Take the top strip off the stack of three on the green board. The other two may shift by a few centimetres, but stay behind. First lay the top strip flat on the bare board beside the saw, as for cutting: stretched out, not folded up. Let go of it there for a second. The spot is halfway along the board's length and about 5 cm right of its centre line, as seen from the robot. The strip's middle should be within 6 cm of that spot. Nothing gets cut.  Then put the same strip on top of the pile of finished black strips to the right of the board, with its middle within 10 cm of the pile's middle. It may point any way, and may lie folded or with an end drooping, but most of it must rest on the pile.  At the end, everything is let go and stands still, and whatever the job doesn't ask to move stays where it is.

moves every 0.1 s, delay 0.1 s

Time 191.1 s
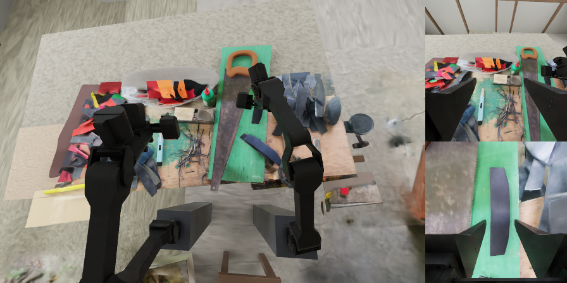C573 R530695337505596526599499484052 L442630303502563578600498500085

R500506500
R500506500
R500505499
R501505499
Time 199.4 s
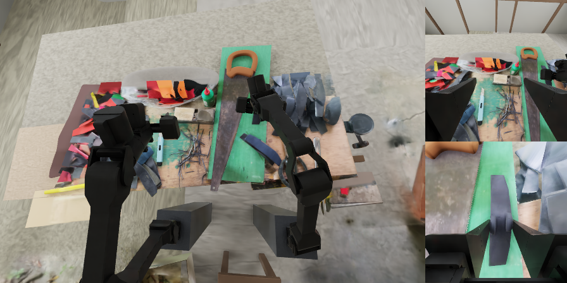C573 R530695337509589546599498484037 L442630303502563578600498500085

R500485501521500497500
R499487502519500497500
R498488502516500497500
R499493501509499498500
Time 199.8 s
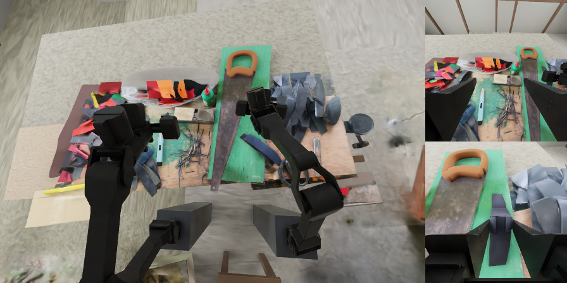C573 R530690338513573567599497483037 L442630303502563578600498500085

R499496501503499500500
R499497500501500500517
R499497501501500500517
R499498501501500500510
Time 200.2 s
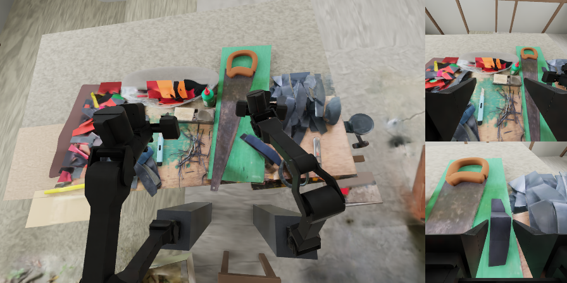C573 R531689338514569571599497484050 L442630303502563578600498500085

R499498501
R499498500
hold
hold
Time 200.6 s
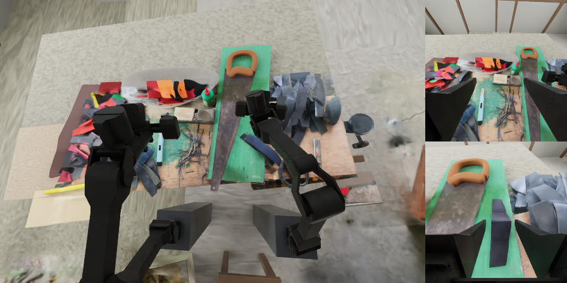C573 R530688338514569571599497484053 L442630303502563578600498500085

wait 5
R500502501495500502500
R501504503491499503500
R502505503490500503500
R502506502490500502500
R501506502491500501500
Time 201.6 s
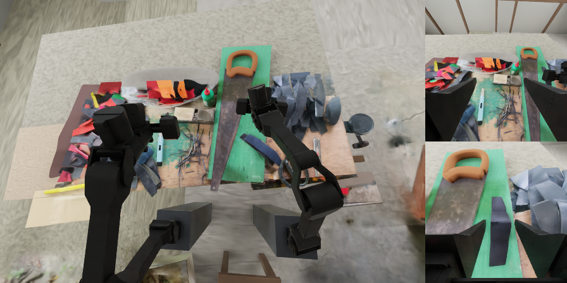C573 R531690339511576563599498484053 L442630303502563578600498500085

R501506501492500501500
R501506501492500501500
R501505502492500502500
R500506502491500502500
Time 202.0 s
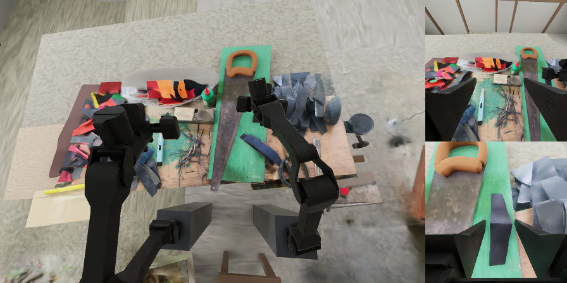C573 R531691339510583555599498484053 L442630303502563578600498500085

R500506501491500501500
R500503500495500501500
R500503501495500501500
R500506501493500501500
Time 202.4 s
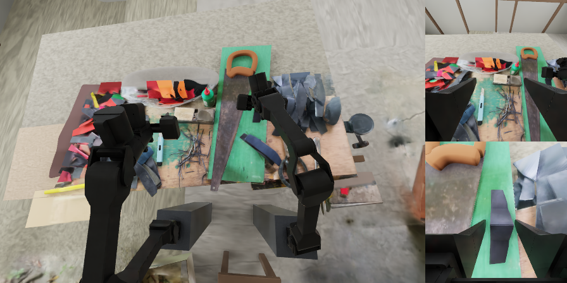C573 R531693340509588546599499484053 L442630303502563578600498500085

R501504502492500501500
R501504501495500501500
R501504501496500501500
R500504501495500501500
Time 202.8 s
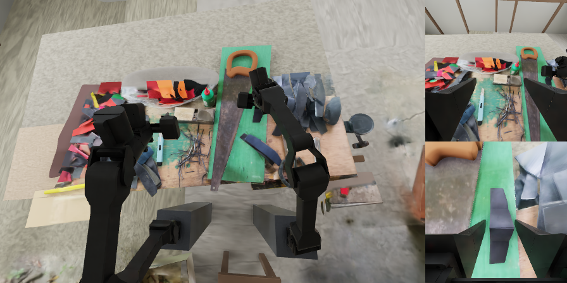C573 R531694340507592539599499484053 L442630303502563578600498500085

R500502500496500501478
R501502499498500500478
R500501500500500500490
hold
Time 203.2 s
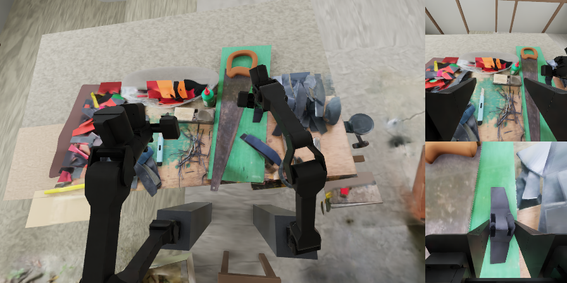C573 R531694340507593535599499484036 L442630303502563578600498500085

hold
hold
R500501500500500500506
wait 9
R500494500
R500488500501500499500
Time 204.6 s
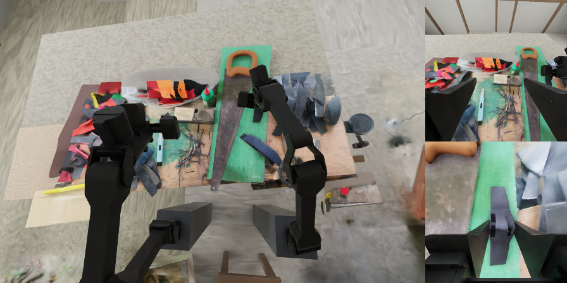C573 R531694340507593535599499484036 L442630303502563578600498500085

R500478500
R499470500
R501462498
R503458497502500500500
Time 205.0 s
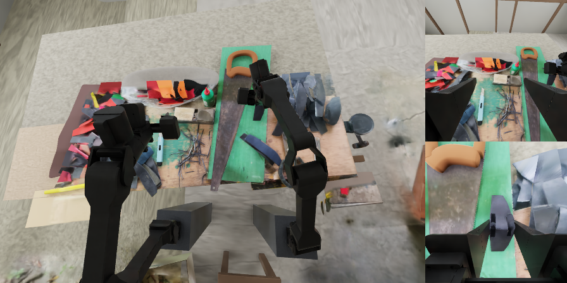C573 R531686340507593536599498484036 L442630303502563578600498500085

R510455496
R515455494
R526461492501499499500
R532467491
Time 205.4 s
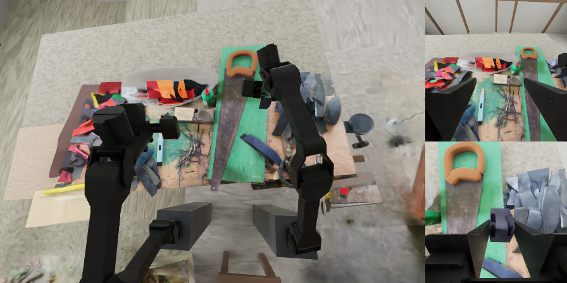C573 R535669339507593537599498484036 L442630303502563578600498500085

R541478492502499500500
R544484492
R544492493
R541497494
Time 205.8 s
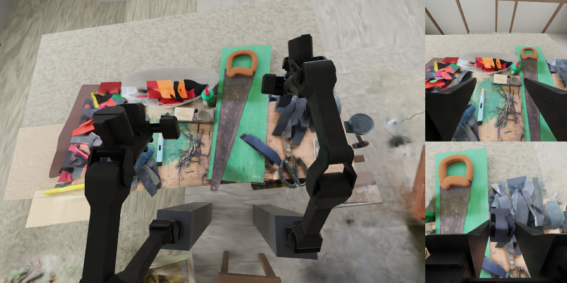C573 R552660336507592539599499485036 L442630303502563578600498500085

R534499496
R530501498500499500500
R522501499
R517501499
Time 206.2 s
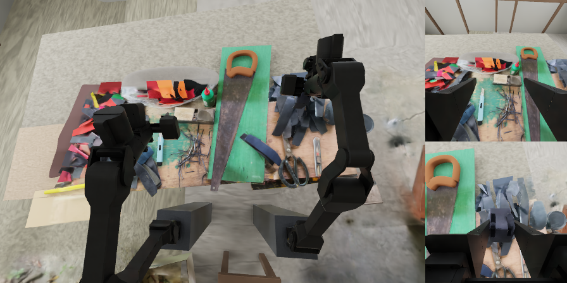C573 R565660334506592539599500486036 L442630303502563578600498500085

R508500499
R503498500
hold
hold
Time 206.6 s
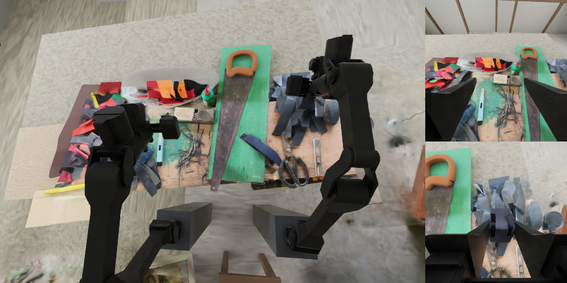C573 R568661334506592539599500486036 L442630303502563578600498500085

hold
hold
R500506500501499500500
R499512498501498499500
R500516500
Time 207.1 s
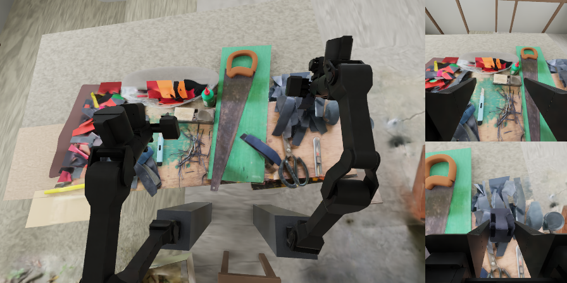C573 R568662333506592539599500487036 L442630303502563578600498500085

R500517502
R500515508500499500500
R502512513
R502511515
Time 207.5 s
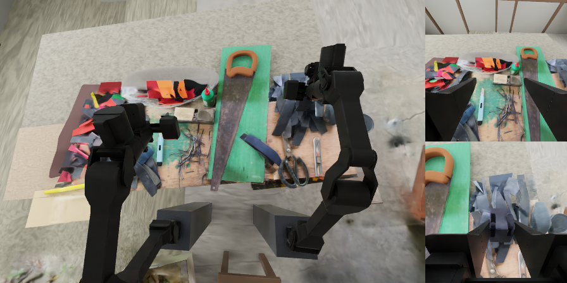C573 R568668335505592540599499488036 L442630303502563578600498500085

R503511515
R502512513
R502515510
R502515507
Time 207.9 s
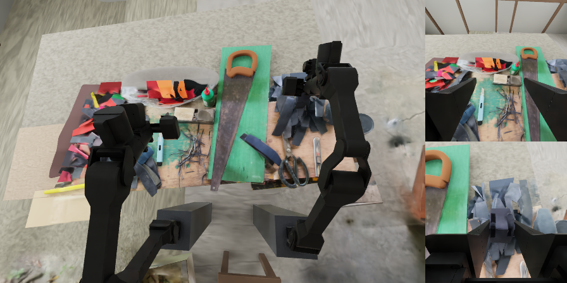C573 R569672341505591541599499489036 L442630303502563578600498500085

R501514507
R501508503
R501503501
hold
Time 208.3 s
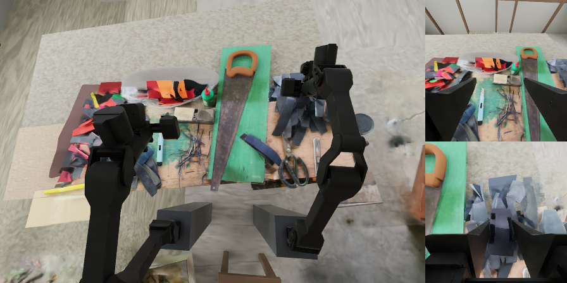C573 R569677343505592540599500489036 L442630303502563578600498500085

hold
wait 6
R500501502
R501500504
R501500505
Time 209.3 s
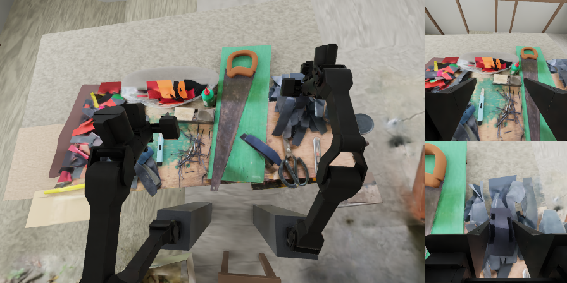C573 R569677343505592540599500489036 L442630303502563578600498500085

R501501504
R500501503
R500500503
R501501504
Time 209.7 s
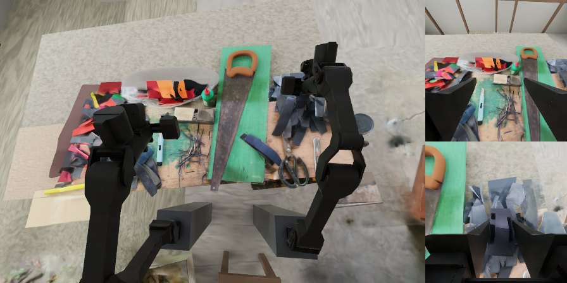C573 R569677345505592540599500488036 L442630303502563578600498500085

R501501504
R501502504
R500501503
R502501503
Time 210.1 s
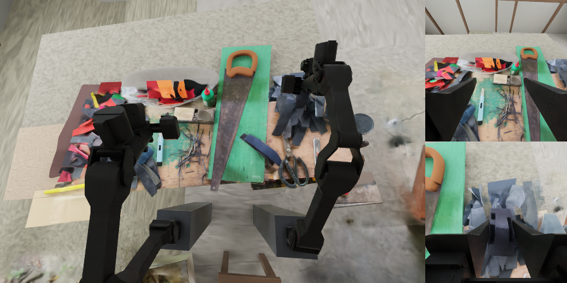C573 R570678346505592540599500488036 L442630303502563578600498500085

R501502503
R501503504
R501502503
R500502502
